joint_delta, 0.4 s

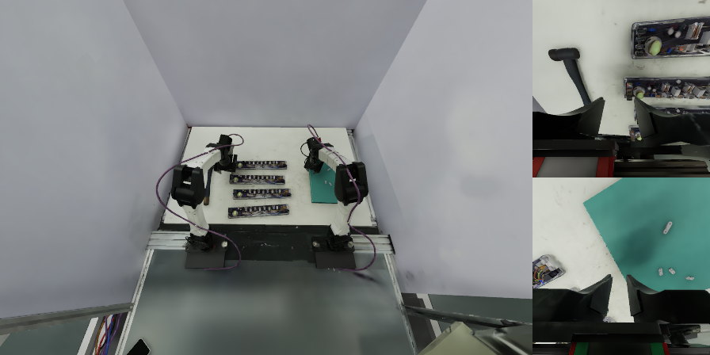R joints 11 112 81 -43 15 36, 400 -246 64, 33 -18 -93, -46 -89 1, 26. L joints -13 110 81 -45 -7 -7, 385 240 78, 31 7 -95, -5 -99 -9, 59. Camera -175 7 967, 50 1 -86, 0 -100 -1

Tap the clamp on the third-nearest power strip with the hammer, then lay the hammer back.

R360507521555538536501 L654423357707492625501
